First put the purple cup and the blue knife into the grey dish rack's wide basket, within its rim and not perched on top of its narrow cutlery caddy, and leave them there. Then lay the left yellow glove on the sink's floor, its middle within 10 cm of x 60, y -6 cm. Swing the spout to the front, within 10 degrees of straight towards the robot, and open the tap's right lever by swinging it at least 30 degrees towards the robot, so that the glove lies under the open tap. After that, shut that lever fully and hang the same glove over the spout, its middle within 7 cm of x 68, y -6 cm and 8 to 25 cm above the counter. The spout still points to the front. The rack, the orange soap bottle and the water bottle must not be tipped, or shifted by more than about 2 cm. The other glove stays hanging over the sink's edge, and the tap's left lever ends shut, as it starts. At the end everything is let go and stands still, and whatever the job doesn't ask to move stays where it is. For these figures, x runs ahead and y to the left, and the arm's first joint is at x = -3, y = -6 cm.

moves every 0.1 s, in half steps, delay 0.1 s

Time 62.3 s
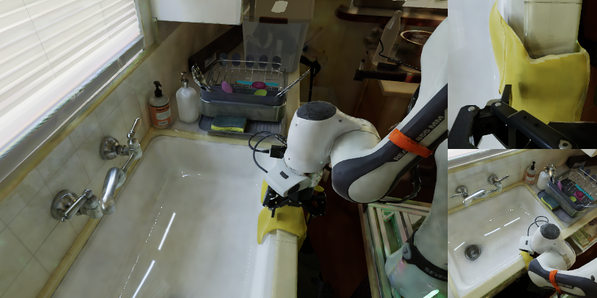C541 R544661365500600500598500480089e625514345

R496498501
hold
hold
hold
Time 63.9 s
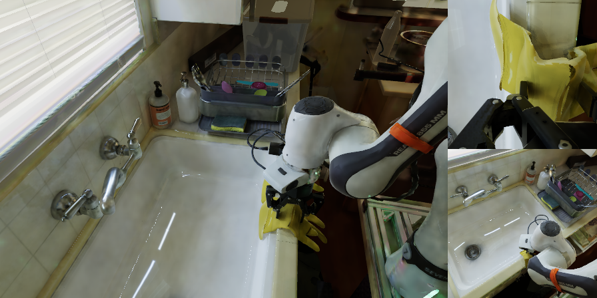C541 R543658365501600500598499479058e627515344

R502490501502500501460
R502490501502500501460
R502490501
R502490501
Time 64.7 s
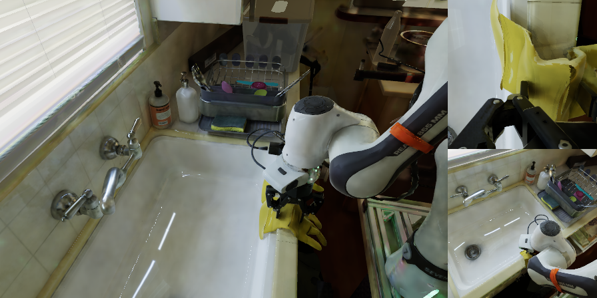C541 R543658365501600500598499480057e627515344

R503494503
R503496503
R503498503
R503500505
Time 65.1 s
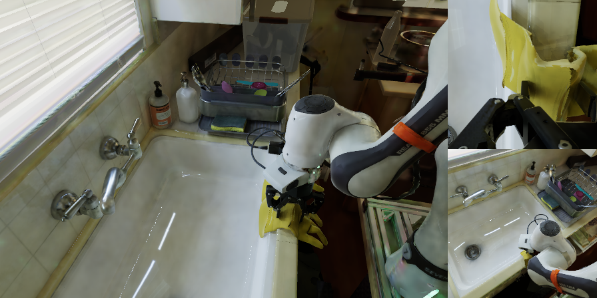C541 R543657364501600500598499480055e628515344

R503500505
R503502505
R503500505
R503498505
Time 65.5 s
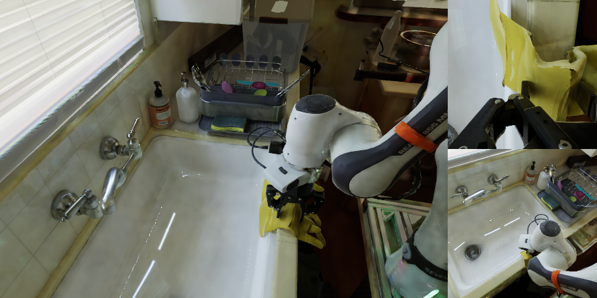C541 R543657364500600500598500480055e629515344

R503496505
R503496505
R503496505
R503496505
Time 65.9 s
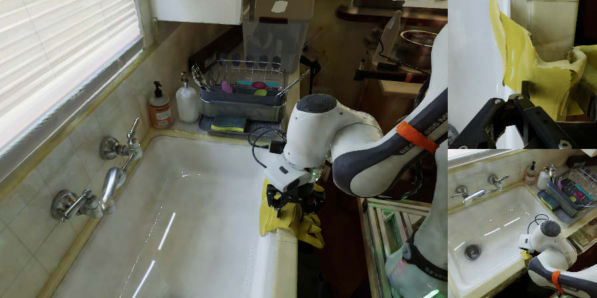C541 R543656364500600500598500479054e629515344

R503496505
R502498507
R502498507
R502498507
R502500507
R502500507
R502500507
R502500507
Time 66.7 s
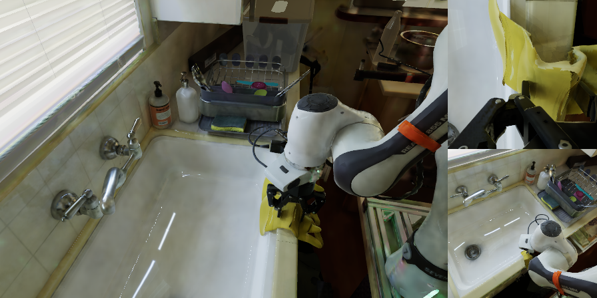C541 R543656364500600500598500479054e630515344

R502498507
R502496507
R502496507
R502494507
R502496509
R500498508
R497502503500500500460
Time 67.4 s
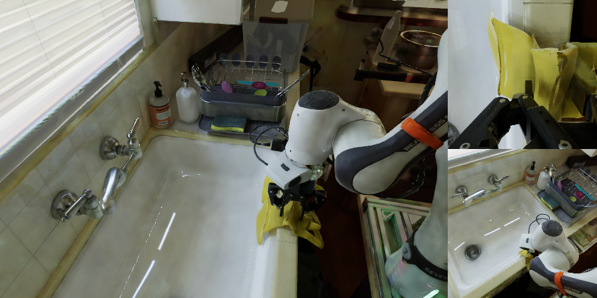C541 R543655365500600500598500478044e632515344

R497508497501498498461
R497510495501496498468
R497510495501496498474
R497510495501498498484
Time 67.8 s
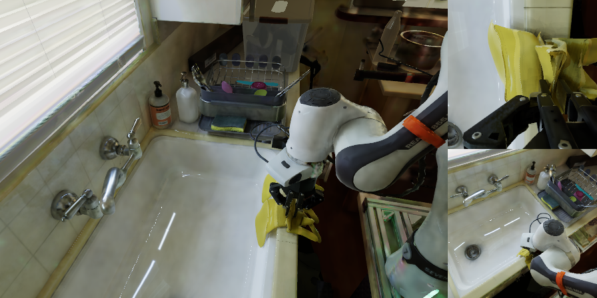C541 R543654365499600501598501478013e633515343

R497510495501498498490
R497508497499498498490
R497508497499498498490
R499508498
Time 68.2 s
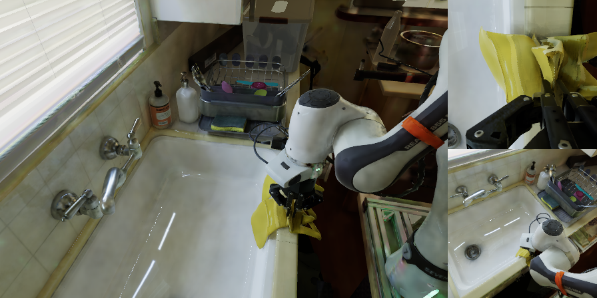C541 R543654365500600501598500479010e632515343

R499506498
R501504496
R501504496
R501504496
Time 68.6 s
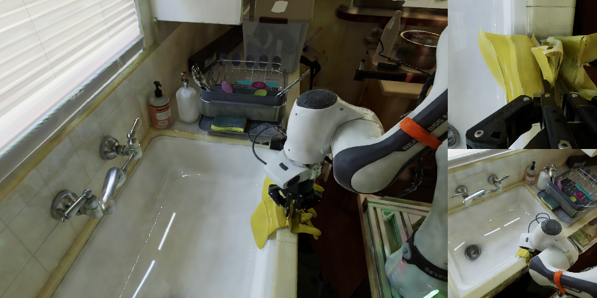C541 R543654365501600501598500479010e631515344

R501504496
R501504496
R501504496
R501504496
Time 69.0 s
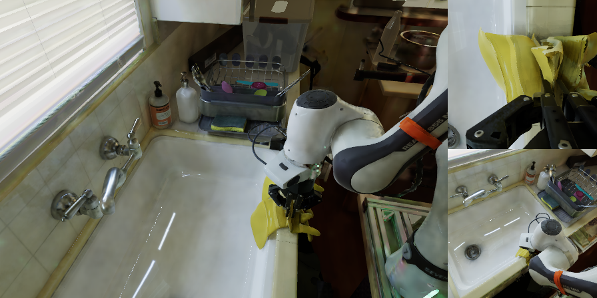C541 R543655365501600501598500479010e631515344

R501504496
R501504496
R501504496
R503504497
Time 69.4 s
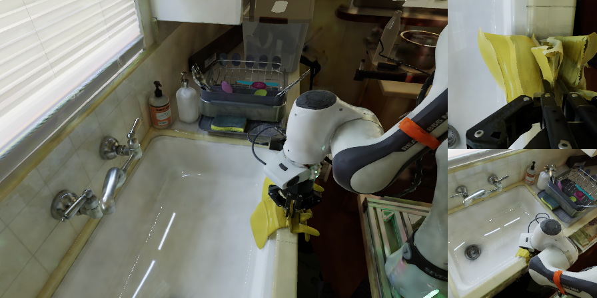C541 R543655365501600501598499479010e631515344

R503504497
R503502497
R503502497
R503502497
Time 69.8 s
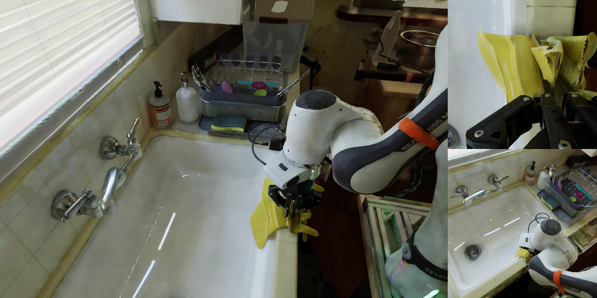C541 R543655365501600501598499479010e631515344

R503502497
R503502497
R502502499
R502502499
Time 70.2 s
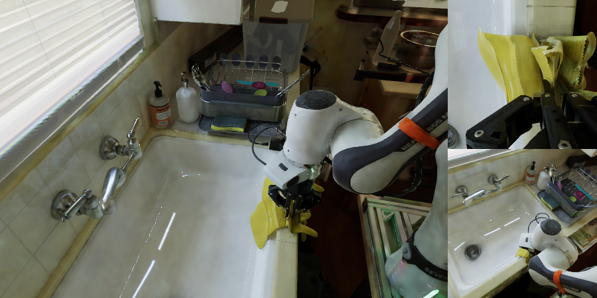C541 R543655365501600501598499479010e631515344

R502502499
R502502499
R502502499
R502502499
R502502499
R502502499
R502502499
R502502499
R502502499
R502502499
R502502499
R502502499
R502502499
R499456498
R494408498
R482362504
R469328508
R474360504498502508490
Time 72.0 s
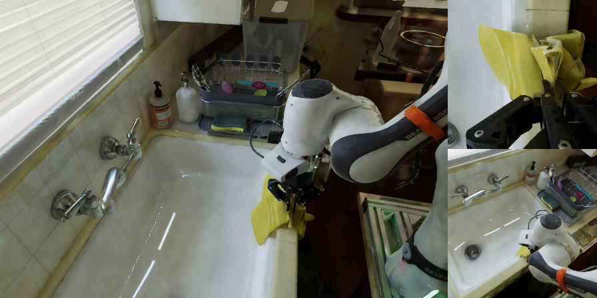C541 R542646366504600501598497480010e636516343

R464390509498514508490
R455418513497526505490
R442444522498540501490
R430458529500550500490
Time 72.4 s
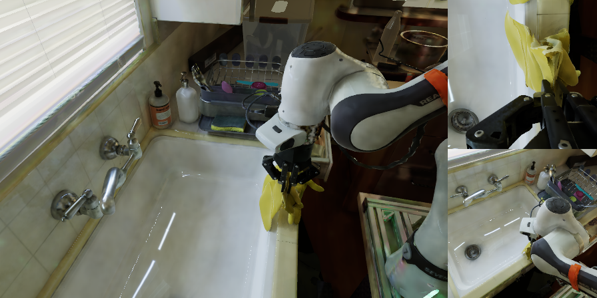C541 R536632368500600500597500474010e642517343

R420480537501556498490
R412498543501558498491
R428500537501544498491
R423508540501544498491
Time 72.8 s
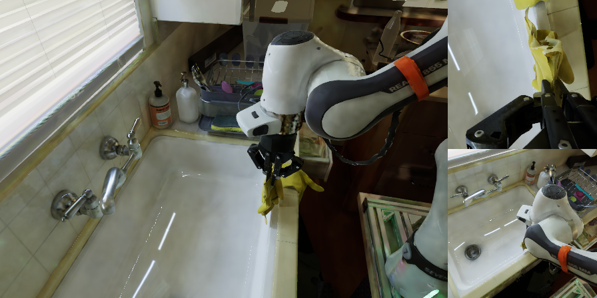C541 R527630372500600500587500451010e633515343

R418510545500546500491
R430504537501538502491
R425510542501542502491
R420514545501548502491
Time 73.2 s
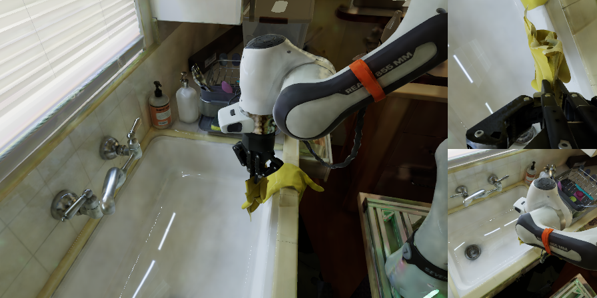C541 R518633376502600500577499436010e619514343

R434508538501540502491
R429516543501542502491
R424522546499548504490
R436514537499540504490
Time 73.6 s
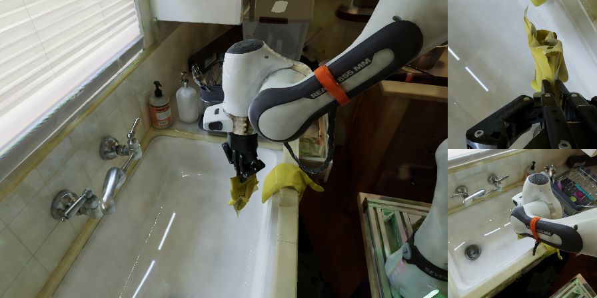C541 R510637381502600500563499422010e608515344

R433522540499542502491
R429530543501548502491
R438520538501538504491
R435530541501542504491
